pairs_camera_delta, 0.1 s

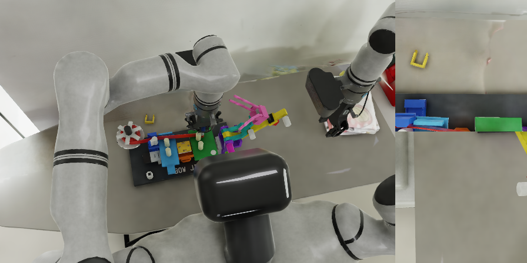R 326 -15 845, 1 48 88, -22 -86 47, 37. L 13 -10 863, -4 32 95, 98 -19 11, 13. Camera 870, 0 -48 -88

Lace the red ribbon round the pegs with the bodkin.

R: position x=+0 y=+0 z=+0 rotation rx=+0.0 ry=+0.1 rz=+0.0 grip=-1 | L: position x=+3 y=+9 z=-5 rotation rx=-0.1 ry=+0.1 rz=+0.2 grip=-13
